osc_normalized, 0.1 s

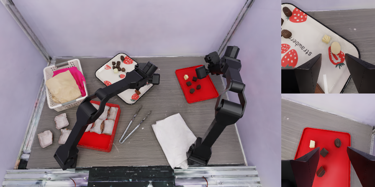R 473 -423 132, 60 20 -78, 36 -93 4, 50. L 456 -71 78, 65 -10 -75, -10 -99 4, 43. Camera -115 -48 920, 48 0 -88, -1 -100 0

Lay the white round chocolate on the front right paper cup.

[0.000, 0.000, 0.000, 0.000, 0.000, 0.000, -0.16, 0.021, -0.017, -0.035, 0.000, 0.000, 0.000, 0.01]
